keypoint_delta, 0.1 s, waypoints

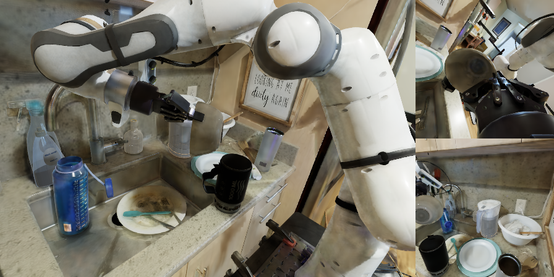R 2 190 524, 98 21 -2, 14 -70 -70, 5. Camera 687, 6 42 90, 99 -13 0

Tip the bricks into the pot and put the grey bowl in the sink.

R469510469447593511461603522
